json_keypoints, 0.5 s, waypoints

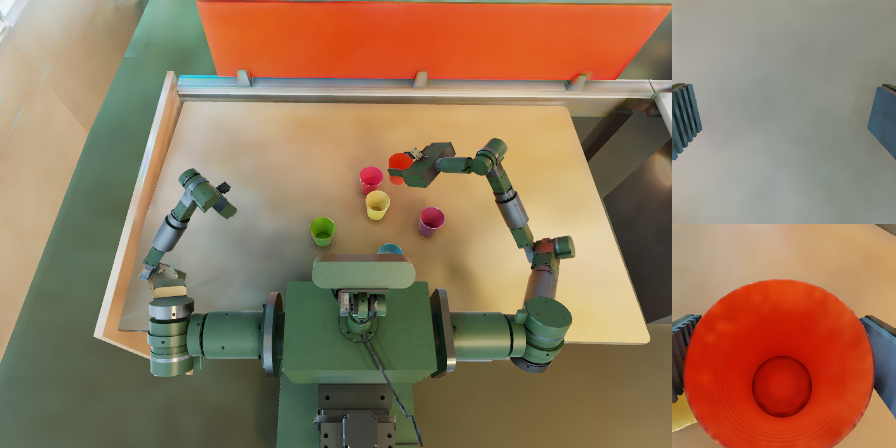R 563 -159 177, 49 59 -64, 77 -64 -1, 77. L 471 399 89, 30 -2 -95, -66 -73 -19, 86. Camera -179 43 1197, 46 0 -89, 0 -100 1
{"right": {"points": [504.7, -230.3, 253.8, 525.6, -127.9, 177.3, 600.4, -190.4, 176.2]}, "left": {"points": [434.3, 402.0, 202.8, 435.8, 360.7, 78.3, 505.7, 437.7, 98.7]}}

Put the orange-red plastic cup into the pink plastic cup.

{"right": {"points": [531.1, -149.5, 252.0, 541.2, -48.3, 175.6, 614.3, -91.0, 175.6]}, "left": {"points": [434.3, 401.7, 202.8, 435.9, 360.3, 78.4, 505.7, 437.3, 98.7]}}
